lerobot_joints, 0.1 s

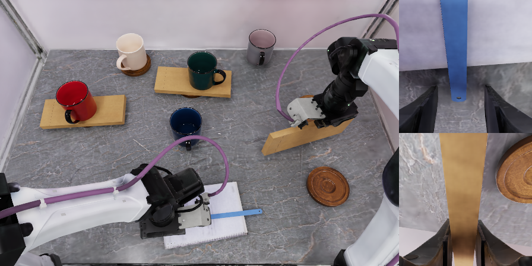R joints -2 111 94 -72 1 -109, 380 -350 106, -1 -1 -100, 95 30 -1, 16. L joints -57 97 52 -47 0 26, 138 118 15, 0 1 -100, -99 -10 0, 36. Camera 1 -5 718, 49 0 -87, 0 -100 -1
{"right_j1.pos": -2.0, "right_j2.pos": 111.4, "right_j3.pos": 93.7, "right_j4.pos": -72.1, "right_j5.pos": 0.8, "right_j6.pos": -109.3, "right_grip.pos": 19, "left_j1.pos": -57.2, "left_j2.pos": 96.8, "left_j3.pos": 51.8, "left_j4.pos": -46.8, "left_j5.pos": 0.4, "left_j6.pos": 26.2, "left_grip.pos": 43}

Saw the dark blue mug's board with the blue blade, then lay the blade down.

{"right_j1.pos": -1.9, "right_j2.pos": 111.7, "right_j3.pos": 93.8, "right_j4.pos": -72.1, "right_j5.pos": 0.4, "right_j6.pos": -109.5, "right_grip.pos": 0, "left_j1.pos": -57.2, "left_j2.pos": 96.8, "left_j3.pos": 51.8, "left_j4.pos": -46.8, "left_j5.pos": 0.4, "left_j6.pos": 26.2, "left_grip.pos": 42}
